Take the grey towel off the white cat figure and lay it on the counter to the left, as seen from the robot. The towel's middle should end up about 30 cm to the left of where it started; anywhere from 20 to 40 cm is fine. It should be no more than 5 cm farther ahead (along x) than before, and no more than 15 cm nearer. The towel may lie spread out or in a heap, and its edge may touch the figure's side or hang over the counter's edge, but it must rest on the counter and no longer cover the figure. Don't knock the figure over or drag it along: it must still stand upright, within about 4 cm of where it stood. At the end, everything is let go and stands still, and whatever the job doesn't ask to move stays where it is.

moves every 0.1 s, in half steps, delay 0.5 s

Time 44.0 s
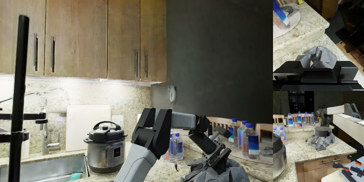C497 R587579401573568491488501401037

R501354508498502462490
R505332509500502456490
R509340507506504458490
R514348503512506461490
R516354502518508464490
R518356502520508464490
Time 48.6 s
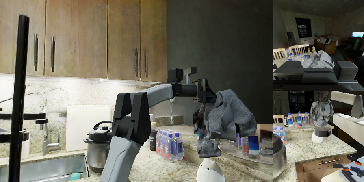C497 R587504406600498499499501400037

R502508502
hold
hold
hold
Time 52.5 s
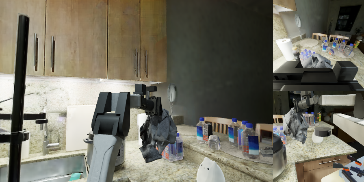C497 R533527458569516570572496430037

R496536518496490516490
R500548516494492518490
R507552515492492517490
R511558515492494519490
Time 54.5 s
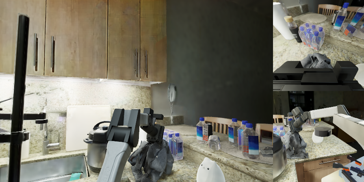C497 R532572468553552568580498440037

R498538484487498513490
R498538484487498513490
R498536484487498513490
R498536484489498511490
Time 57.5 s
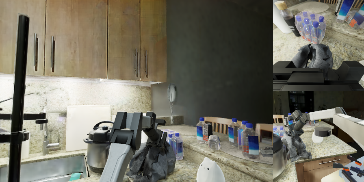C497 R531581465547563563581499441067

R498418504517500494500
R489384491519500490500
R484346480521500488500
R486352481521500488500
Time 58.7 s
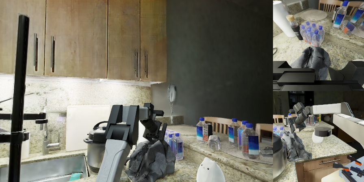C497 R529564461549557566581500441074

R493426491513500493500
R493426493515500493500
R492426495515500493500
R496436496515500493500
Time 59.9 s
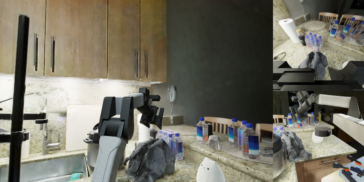C497 R525544456551549570581501441074

R503522506
R502522504
R500520504
R498514502
R498506500
hold
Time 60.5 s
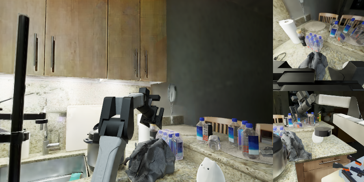C497 R525543457551548571581501441074

hold
hold
hold
hold
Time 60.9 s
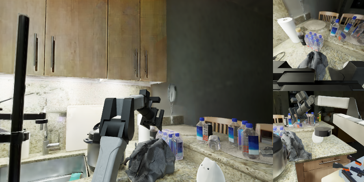C497 R525546458551550570581500441074

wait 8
R500496498
R500496498
hold
R498496498
hold
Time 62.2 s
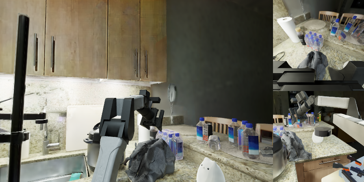C497 R525547457551550570581500441074

R498496498
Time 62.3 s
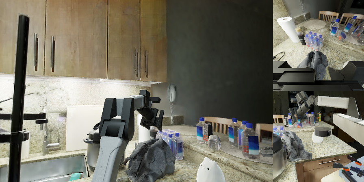C497 R525547457551550570581500441074

done
